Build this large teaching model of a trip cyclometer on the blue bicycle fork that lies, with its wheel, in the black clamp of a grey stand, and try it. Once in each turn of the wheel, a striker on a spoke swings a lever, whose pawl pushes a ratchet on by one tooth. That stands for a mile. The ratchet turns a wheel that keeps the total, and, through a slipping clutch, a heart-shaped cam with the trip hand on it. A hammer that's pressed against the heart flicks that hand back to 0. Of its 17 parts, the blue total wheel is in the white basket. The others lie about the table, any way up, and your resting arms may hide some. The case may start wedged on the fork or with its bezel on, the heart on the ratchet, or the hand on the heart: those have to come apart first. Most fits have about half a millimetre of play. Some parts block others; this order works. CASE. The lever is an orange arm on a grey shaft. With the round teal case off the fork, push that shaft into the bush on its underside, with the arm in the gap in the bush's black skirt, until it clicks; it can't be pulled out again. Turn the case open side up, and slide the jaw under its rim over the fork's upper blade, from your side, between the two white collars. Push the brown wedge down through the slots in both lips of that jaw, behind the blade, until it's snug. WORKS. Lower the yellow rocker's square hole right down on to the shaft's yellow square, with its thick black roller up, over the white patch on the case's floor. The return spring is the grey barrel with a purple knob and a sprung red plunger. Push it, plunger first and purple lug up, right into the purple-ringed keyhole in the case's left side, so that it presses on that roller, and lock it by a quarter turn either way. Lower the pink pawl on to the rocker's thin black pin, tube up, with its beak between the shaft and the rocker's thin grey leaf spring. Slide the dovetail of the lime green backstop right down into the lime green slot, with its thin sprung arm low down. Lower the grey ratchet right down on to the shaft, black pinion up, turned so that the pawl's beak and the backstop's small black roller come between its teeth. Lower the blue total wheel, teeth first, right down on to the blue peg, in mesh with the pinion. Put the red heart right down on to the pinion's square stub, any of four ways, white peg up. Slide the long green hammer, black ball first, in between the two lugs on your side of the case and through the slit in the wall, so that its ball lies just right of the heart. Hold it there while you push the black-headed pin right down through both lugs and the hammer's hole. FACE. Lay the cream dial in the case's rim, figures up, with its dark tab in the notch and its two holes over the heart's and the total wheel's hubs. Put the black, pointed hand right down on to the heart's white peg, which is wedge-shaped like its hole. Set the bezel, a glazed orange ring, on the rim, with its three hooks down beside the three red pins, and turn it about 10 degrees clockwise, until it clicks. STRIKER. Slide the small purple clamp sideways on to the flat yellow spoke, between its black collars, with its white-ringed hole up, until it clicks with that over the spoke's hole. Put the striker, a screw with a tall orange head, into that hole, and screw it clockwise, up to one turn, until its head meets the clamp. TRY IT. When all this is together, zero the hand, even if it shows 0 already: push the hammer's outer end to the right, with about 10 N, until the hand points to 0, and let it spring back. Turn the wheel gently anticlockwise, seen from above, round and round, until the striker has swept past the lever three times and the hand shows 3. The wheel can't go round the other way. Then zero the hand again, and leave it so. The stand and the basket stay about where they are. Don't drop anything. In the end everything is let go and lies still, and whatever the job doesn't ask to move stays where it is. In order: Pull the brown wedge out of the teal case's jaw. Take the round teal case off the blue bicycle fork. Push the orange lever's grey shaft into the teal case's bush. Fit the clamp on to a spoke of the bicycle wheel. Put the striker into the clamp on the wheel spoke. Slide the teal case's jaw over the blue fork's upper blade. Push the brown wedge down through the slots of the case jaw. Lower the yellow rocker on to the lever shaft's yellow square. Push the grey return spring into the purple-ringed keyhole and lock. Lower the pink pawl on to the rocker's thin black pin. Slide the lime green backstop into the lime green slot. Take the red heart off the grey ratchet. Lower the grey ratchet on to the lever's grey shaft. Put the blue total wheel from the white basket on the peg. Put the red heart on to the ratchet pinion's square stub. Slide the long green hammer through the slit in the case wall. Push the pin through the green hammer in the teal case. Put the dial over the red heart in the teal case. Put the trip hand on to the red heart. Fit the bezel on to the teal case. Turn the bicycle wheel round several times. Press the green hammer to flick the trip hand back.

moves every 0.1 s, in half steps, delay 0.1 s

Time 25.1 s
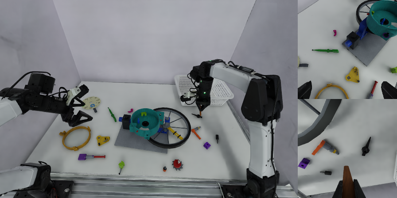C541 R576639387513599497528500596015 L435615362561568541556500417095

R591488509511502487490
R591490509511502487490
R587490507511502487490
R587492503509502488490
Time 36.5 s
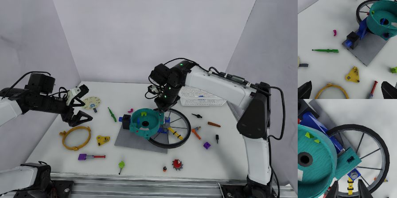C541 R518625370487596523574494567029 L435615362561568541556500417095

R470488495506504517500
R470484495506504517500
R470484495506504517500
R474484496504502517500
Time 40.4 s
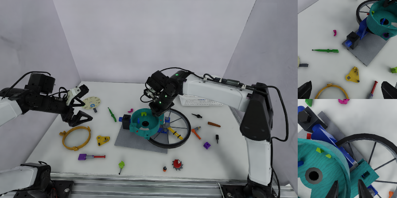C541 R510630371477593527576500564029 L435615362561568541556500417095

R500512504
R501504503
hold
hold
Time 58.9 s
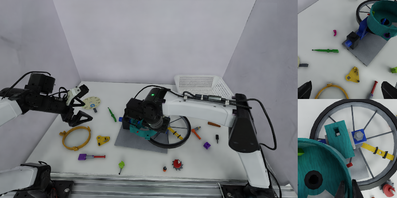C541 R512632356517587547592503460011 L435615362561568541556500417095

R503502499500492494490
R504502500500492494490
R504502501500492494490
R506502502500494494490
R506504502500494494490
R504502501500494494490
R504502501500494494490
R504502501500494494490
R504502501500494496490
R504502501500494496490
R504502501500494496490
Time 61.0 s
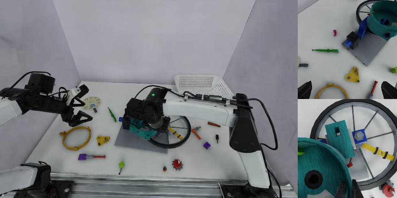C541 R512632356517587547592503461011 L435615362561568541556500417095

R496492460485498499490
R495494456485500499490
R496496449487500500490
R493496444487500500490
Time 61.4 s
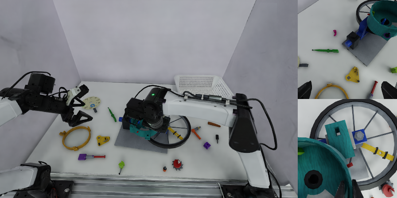C541 R512632356517587547592503461011 L435615362561568541556500417095

R494496438487500500490
R492496431488500498490
R490494424488500498490
R491494417490500498490
R490494408490500498490
R488496401490500498490
R486496394490500498490
R486496390490500498490
R485496386487498500490
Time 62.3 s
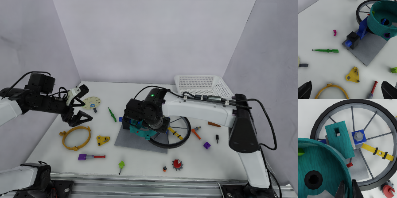C541 R512632356518586548592503461011 L435615362561568541556500417095

R486496379485498499490
R483496374485496501490
R483496370483496500490
R484496372483496500490
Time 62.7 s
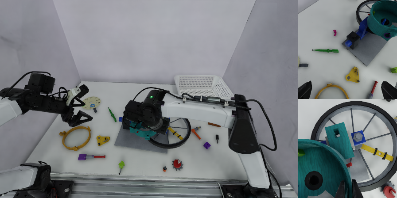C541 R512631356519584551591504460011 L435615362561568541556500417095

R483496374480496501490
R485496377480496501490
R485498377478496500491
R485498377478496500491
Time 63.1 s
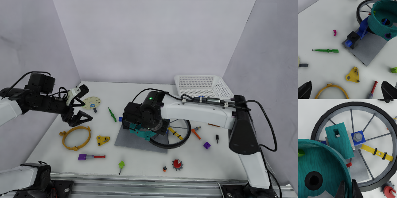C541 R512631355520583552591504460011 L435615362561568541556500417095

R485498377478496502491
R484498378478496502491
R486498379478496502491
R484498378478496502491
R484498378478496502491
R484498378478496502491
R484498378478496502491
R484498378478496502491
R500500500500500500491
hold
R497502492
R496500483
R496500483
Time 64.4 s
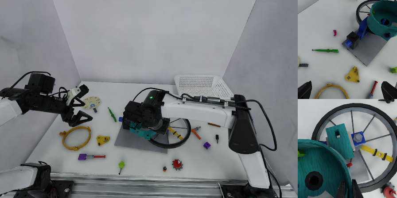C541 R512631356519583552592504460011 L435615362561568541556500417095

R495500485500500500514
R495500485500500500511
R497500486499502502509
R498504495500516513500
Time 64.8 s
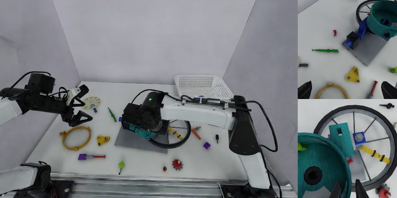C541 R511631354520581554595498468022 L435615362561568541556500417095

R501508498494522515500
R503510499494522517500
R503512499487520518500
R502512501478516518500
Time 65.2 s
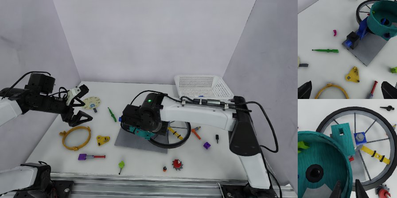C541 R511630354520581555595499468021 L435615362561568541556500417095

R500512500472512517500
R502514501468508516500
R502514501467506513500
R502512501467502513500
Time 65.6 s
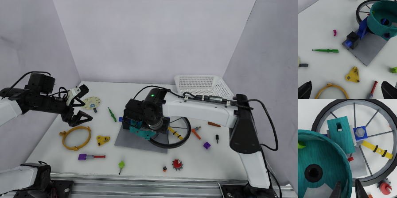C541 R511632354515589543594501465021 L435615362561568541556500417095

R502508501476502508500
R504506501485504505500
R504502501492504503500
R504500501496506500500
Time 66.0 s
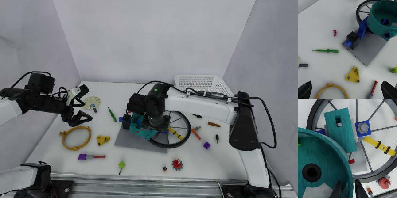C541 R511633354512593535594501466021 L435615362561568541556500417095

R504500501497506501500
R505500504497506501500
R504500501497506501500
R504500501
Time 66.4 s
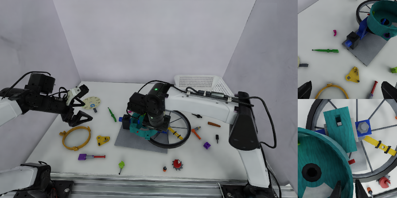C541 R511633354511594533594501466021 L435615362561568541556500417095

R504500501
R504500501
R503500503
hold
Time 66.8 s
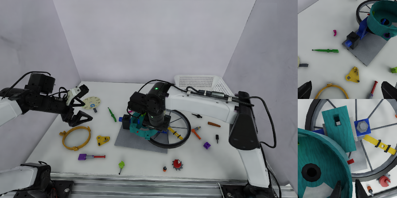C541 R511633354511594532593502464021 L435615362561568541556500417095

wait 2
R501502503
R501502503
R503504510503500497500
R503504514
R506504519
R506504519503500497479
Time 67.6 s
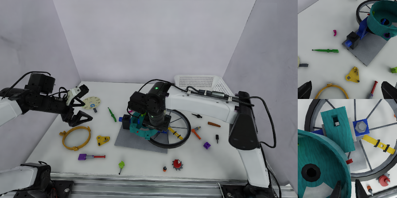C541 R511632354511594532593501464021 L435615362561568541556500417095

R502504518505500498479
R507506511504498495489
R505506510503492493490
R505506510503492493490
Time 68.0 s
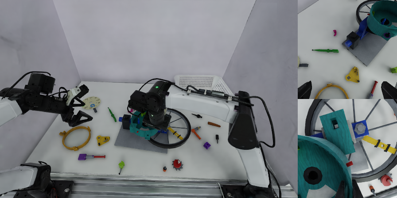C541 R511632355511594532592503460011 L435615362561568541556500417095

R507506511503492493490
R505506510503492493490
R505506510503492493490
R505506510503492493490
R505506510503492493490
R505506510503492493490
R505506510503492493490
R505506510503492493490
R505506510503492493490
R505506510503492493490
R505506510503492493490
R505506510503492493490
R505506510503492493490
R505506510503492493491
R502504505502494494490
R499500502501496498490
R495498496498498499490
R492496493497500501490
R490494488497502503491
R487492484495502507491
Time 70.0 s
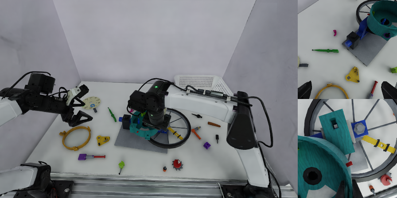C541 R511632355512594531591502459010 L435615362561568541556500417095

R484492479495502507491
R485494473493502508491
R484494468491502507491
R485496466489502507491
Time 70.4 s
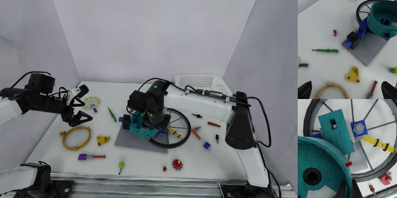C541 R511632355512594531591502458010 L435615362561568541556500417095

R486496465489500507491
R488496463490496509491
R489496462490494509491
R490496460490492509491
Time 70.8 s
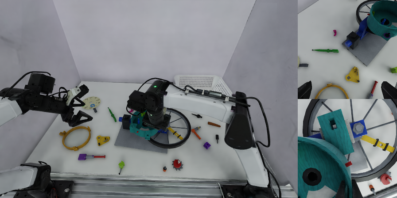C541 R511632355513594531591501458010 L435615362561568541556500417095

R487496456490494509491
R485496454489496507491
R485496456491498507491
R483494455491502507491
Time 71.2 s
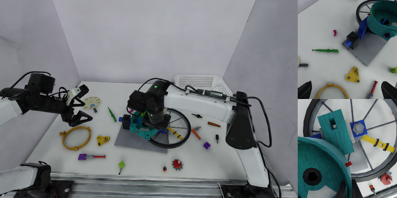C541 R511632355512594531591502458010 L435615362561568541556500417095

R485494460493500506491
R486492463495498507491
R486492463495498507491
R486492463495498507491
R486492463495498507491
R486492463495498507491
R486492463495498507491
R487492465495498507491
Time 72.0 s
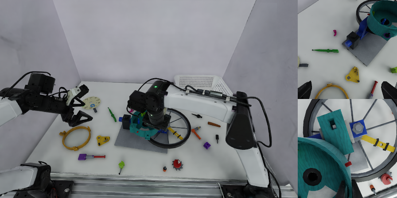C541 R511632355512594531590503456010 L435615362561568541556500417095

R487492465495496507491
R487492465495494507492
R487492465495494507492
R487492465494494504492
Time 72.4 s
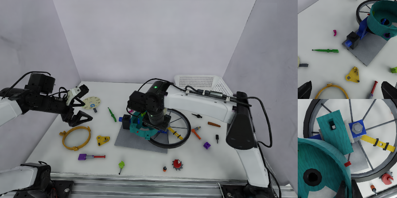C541 R511632355512594532590503456010 L435615362561568541556500417095

R489492468494494504492
R487492465494494504492
R487492465494494504492
R487492465494494504492
R487492465494494504492
R489490472496496505492
R491488478498498506492
R493488480
R495486485500502506492
R495484490502504505492
R498482495504506506492
R498482495502506505492
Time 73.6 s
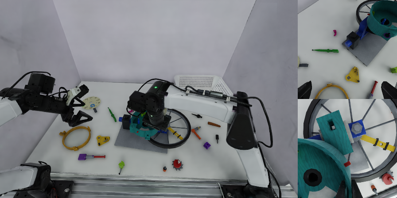C541 R511632355512594532589504455009 L435615362561568541556500417095

R498482495502504505492
R496482494502502505492
R496482494
R496482494
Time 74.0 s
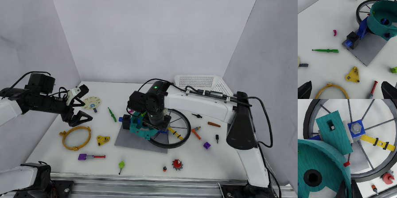C541 R511632355513594532589504454009 L435615362561568541556500417095

R496482494
R498482495
R498482495
R498482495
R498482495
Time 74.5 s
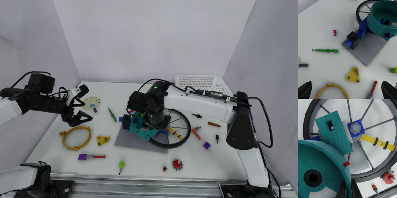C541 R512632355513594532588504453009 L435615362561568541556500417095

R498484495
R498484495
R498484495
R498484495501498503514
R496484494501498503508
R498484495501498503507
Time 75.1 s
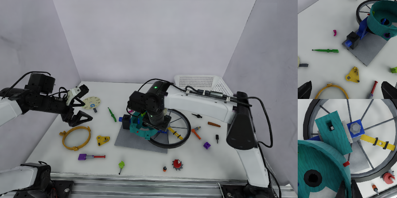C541 R512632354513594533588504453014 L435615362561568541556500417095

R494488504502502507500
R498496510500504506500
R500502513500504504500
R500506513
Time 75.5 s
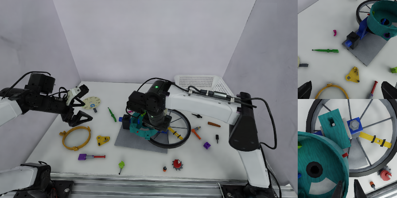C541 R511629352512593534589505455017 L435615362561568541556500417095

R500512513495502502500
R499516515490498503500
R499518515489498502500
R500522517487494500500
R500524517485494499500
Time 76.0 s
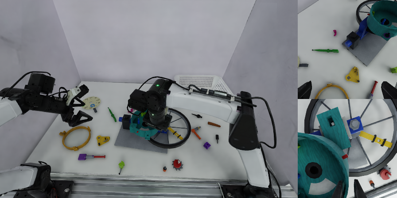C541 R511630353510595530589504455017 L435615362561568541556500417095

R498526516486494497500
R499526515491496496500
R495528513495496496500
R492532510
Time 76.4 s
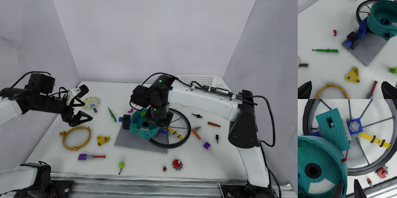C541 R512629353509596525590503457017 L435615362561568541556500417095

R492532510
R492532510
R492532510
R494526511
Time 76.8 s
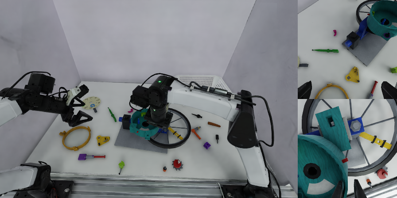C541 R512630353509597524591502459017 L435615362561568541556500417095

R497514507
R498502506
R497498503
R497498503
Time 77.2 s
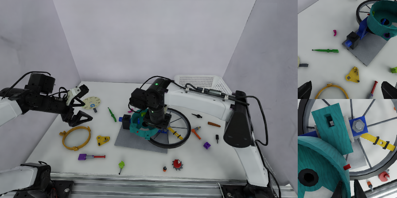C541 R512633354511597523591500459017 L435615362561568541556500417095

hold
hold
hold
hold
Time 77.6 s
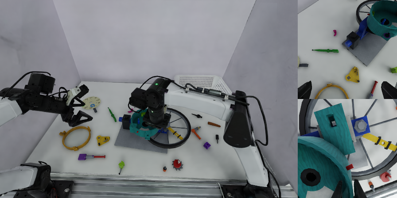C541 R511633355510597524591501459017 L435615362561568541556500417095

hold
R503496499
R502496501
R502496501
R502496501500502500495
R502496501500502500495
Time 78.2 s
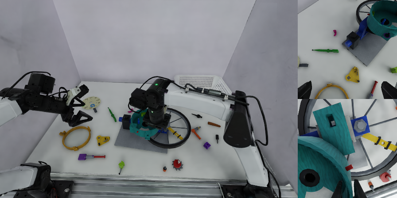C541 R511634355510597524591500459016 L435615362561568541556500417095

R502496501500502500495
R502496501500500500495
R502496501500500500495
R502496501500500500495
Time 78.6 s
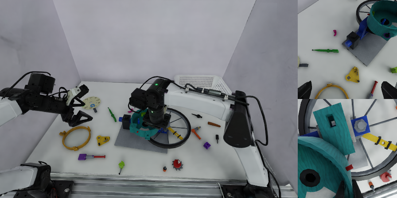C541 R511634355510597524591501458011 L435615362561568541556500417095

R502496501500500500495
R502496501500498500495
R502496501500498500508
R500496500
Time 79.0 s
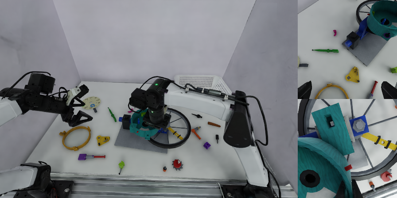C541 R511634355510597524590501457010 L435615362561568541556500417095

hold
R500496500
hold
hold
R500496500
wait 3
